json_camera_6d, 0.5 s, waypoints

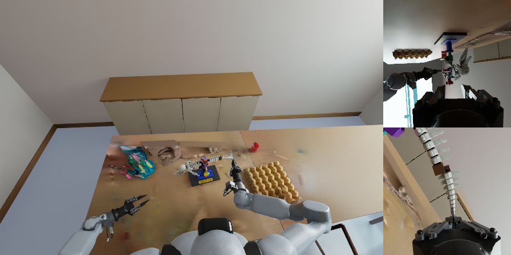R 288 226 1265, 1 -66 75, 47 -66 -59, 3. L -266 416 1072, 82 -33 47, -56 -65 52, 32. Camera 1290, -2 -66 -75
{"right": {"position": [0.288, 0.226, 1.265], "rotation": [-0.884, -0.354, -0.305, 0.467, -0.663, -0.585], "gripper": 0.003}, "left": {"position": [-0.266, 0.416, 1.072], "rotation": [-0.135, 0.685, 0.716, -0.557, -0.650, 0.517], "gripper": 0.032}}

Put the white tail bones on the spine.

{"right": {"position": [0.286, 0.233, 1.272], "rotation": [-0.888, -0.349, -0.299, 0.459, -0.667, -0.587], "gripper": 0.000}, "left": {"position": [-0.266, 0.416, 1.072], "rotation": [-0.135, 0.685, 0.716, -0.555, -0.651, 0.518], "gripper": 0.033}}
